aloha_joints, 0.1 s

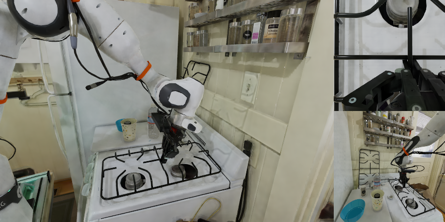R joints 2 26 -5 -110 6 115 3, 530 -13 80, -34 7 -94, 18 98 1, 8. Camera 256 -550 508, 44 83 -34, 89 -46 2
[0.040, 0.452, -0.096, -1.922, 0.104, 2.012, 0.048, 0.09]

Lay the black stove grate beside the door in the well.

[0.042, 0.460, -0.096, -1.912, 0.101, 2.012, 0.053, 0.00]
